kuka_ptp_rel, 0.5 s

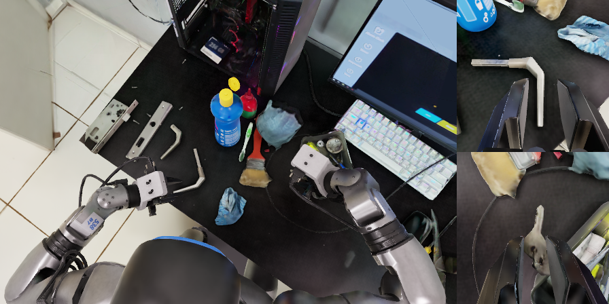R joints -49 -74 40 -15 45 49 44, 261 -160 80, 15 44 -89, 90 -43 -6, 17. L joints 18 65 7 -40 -34 26 -35, 190 116 68, 38 -71 -59, -89 -46 -2, 24. Camera 122 -30 753, 25 7 -97, 19 -98 -2

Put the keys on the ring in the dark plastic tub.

R: PTP_REL {A1 14.31, A2 -0.44, A3 -13.42, A4 8.97, A5 8.57, A6 1.99, A7 -11.24}
R: GRIP(0.0)
L: GRIP(24.8)
